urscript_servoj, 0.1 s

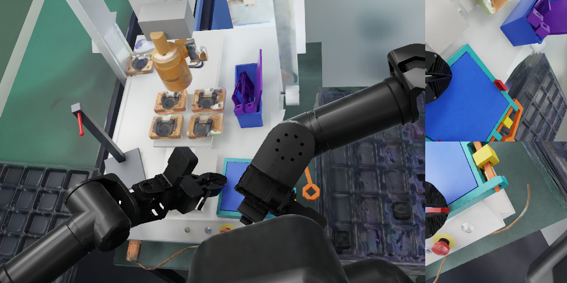R joints -94 -33 105 -120 40 -36 62, 324 -20 53, 21 15 -97, -65 76 -2, 6. L joints -69 56 -86 -119 65 35 -6, 421 29 45, 26 -68 -68, -93 -37 1, 0. Camera -1 -9 967, 50 3 -86, -25 -95 -18
servoj([-1.6392, -0.5806, 1.8293, -2.0879, 0.6925, -0.6329, 1.0781]) # right
rq_move(239) # right
servoj([-1.2102, 0.9861, -1.5087, -2.0808, 1.1346, 0.6141, -0.0983]) # left
rq_move(255) # left

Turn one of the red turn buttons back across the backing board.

servoj([-1.5539, -0.5964, 1.8207, -2.1902, 0.6045, -0.2339, 1.3254]) # right
rq_move(255) # right
servoj([-1.2087, 0.9833, -1.5128, -2.0768, 1.1317, 0.6182, -0.0981]) # left
